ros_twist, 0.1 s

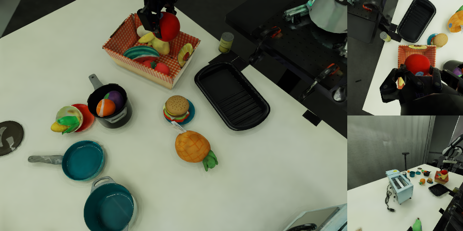R 458 -284 175, -12 22 -97, 94 33 -4, 69. Camera 791 121 650, -30 -34 -89, -74 67 0

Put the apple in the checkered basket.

twist: {linear: {x: -0.018, y: 0.026, z: -0.140}, angular: {x: 0.00, y: 0.00, z: 0.00}}
gripper: {position: 0.028}
